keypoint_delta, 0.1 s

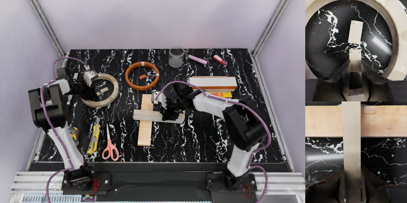R 36 898 465, -71 70 3, 5 1 100, 22. L -324 930 621, 58 66 47, 65 -3 -76, 20. Camera 949, -1 85 52, 100 2 0

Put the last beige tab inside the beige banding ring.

R500500500501501522499500478 L500495502487499517513498487
